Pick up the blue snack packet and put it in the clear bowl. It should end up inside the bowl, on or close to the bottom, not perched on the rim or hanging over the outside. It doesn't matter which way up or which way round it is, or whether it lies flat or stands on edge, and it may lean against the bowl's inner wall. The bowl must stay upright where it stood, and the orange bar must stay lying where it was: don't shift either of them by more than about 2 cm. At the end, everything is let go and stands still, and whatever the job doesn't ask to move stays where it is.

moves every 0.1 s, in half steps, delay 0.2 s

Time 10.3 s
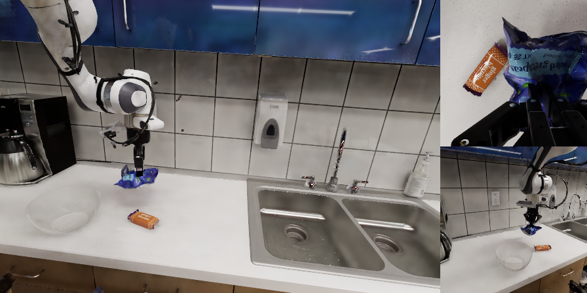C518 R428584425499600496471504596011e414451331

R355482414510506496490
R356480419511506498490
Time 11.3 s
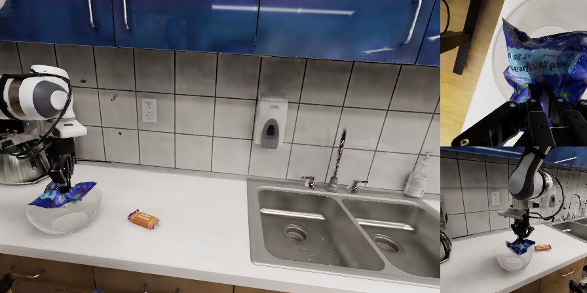C518 R388586396501600495472505596011e404441315

R483480518512504500490
R484480520512504500490
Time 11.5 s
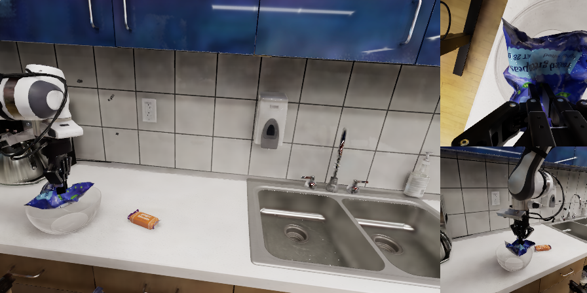C518 R387586396500600495471505596011e404441315

R484480520512504500490
R484480520512504500490
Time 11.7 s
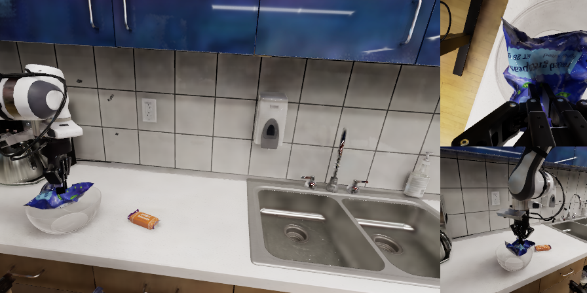C518 R387586396501600495472505596011e404441314

R485482514510504501490
R488486508506502501490
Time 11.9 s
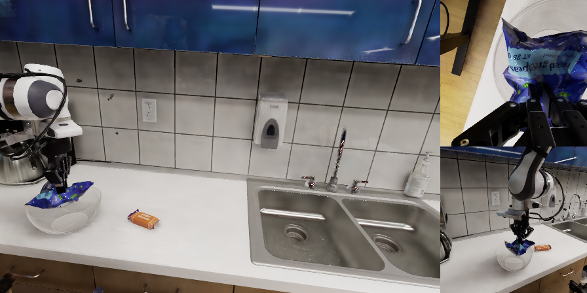C518 R386585397501600497472503596011e404440314

R495494503
hold
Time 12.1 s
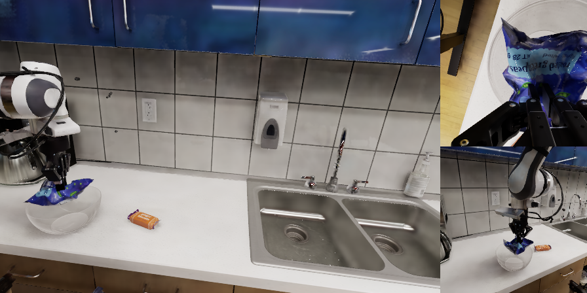C518 R385583398500600500473501596012e404440313

hold
R503504501
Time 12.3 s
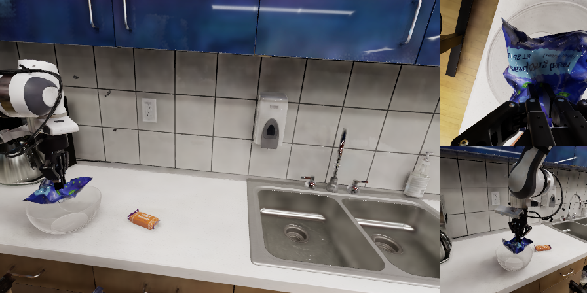C518 R385583398500600500473500596012e404440313

R503504501
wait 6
R500530512
R498558523
R497558521
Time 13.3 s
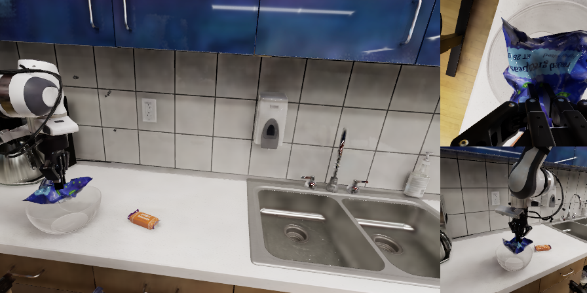C518 R385583398500600500473500596012e404440313

R497572521
R494572520
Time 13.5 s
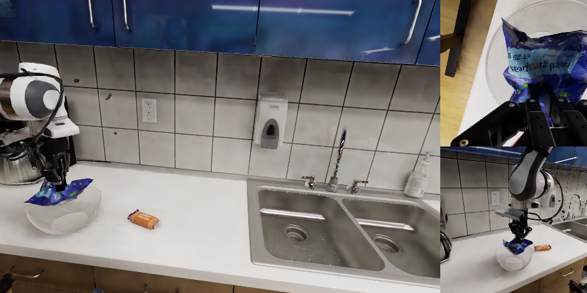C518 R385586398500600500474500596012e404441315

R494570520
R493564519
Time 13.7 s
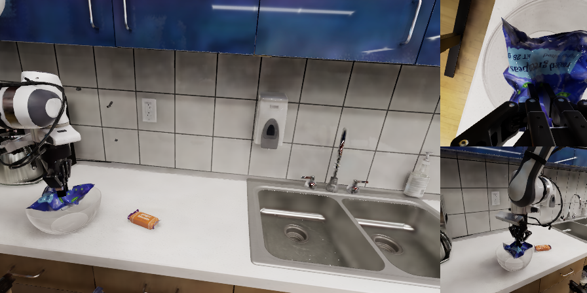C518 R385592399501600500474500596012e402443319

R492546517
R491538515
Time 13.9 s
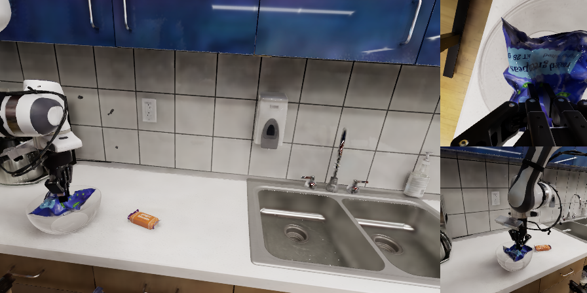C518 R386597399501600500474500596012e401446323

R491530515
R491528513
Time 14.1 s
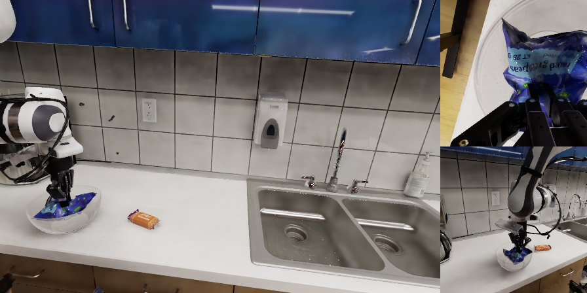C518 R386600399501600500474501596012e401447325

R491526513
R491526513
